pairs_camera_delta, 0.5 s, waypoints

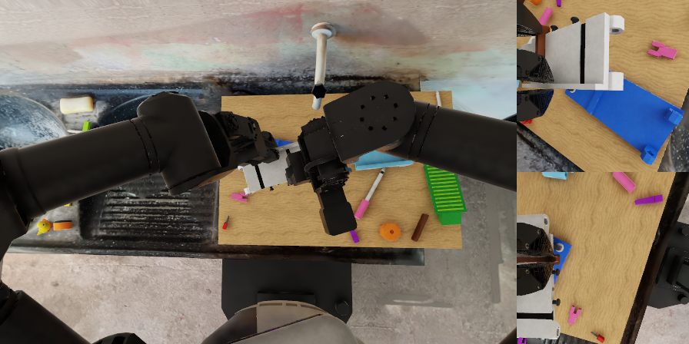R 91 15 712, -4 20 98, -96 26 -9, 7. L 39 -53 728, 45 3 89, -28 -94 18, 6. Camera 890, -9 -12 -99

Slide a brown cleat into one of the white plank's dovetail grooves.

R: position x=-2 y=-7 z=+1 rotation rx=+0.2 ry=+0.0 rz=+0.0 grip=-7 | L: position x=+1 y=+1 z=+0 rotation rx=-0.2 ry=+0.1 rz=+0.2 grip=-6
